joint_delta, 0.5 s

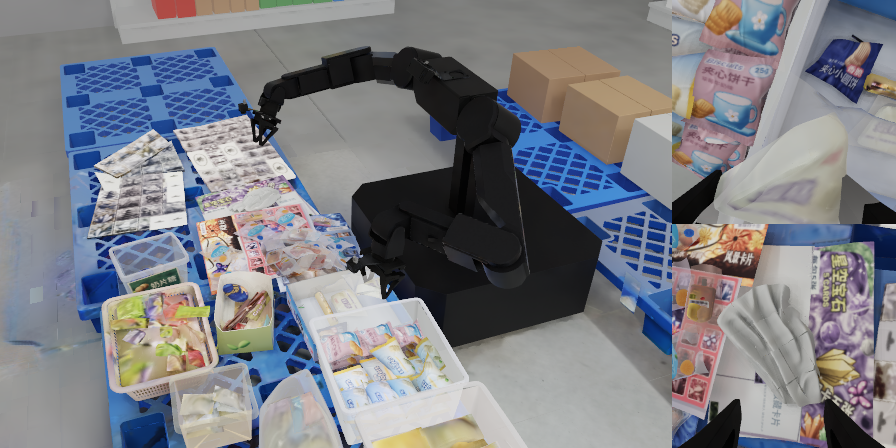R joints -19 71 25 -80 -84 13 56, 425 -495 232, 44 26 -86, 17 -96 -20, 47. L joints 37 -57 -61 123 58 76 -80, 337 311 201, 17 7 -98, 29 -96 -1, 64. Camera 867 1484 1270, -28 -78 -56, -94 34 0

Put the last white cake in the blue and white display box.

R500500500500500500500501 L414581423515518470641497
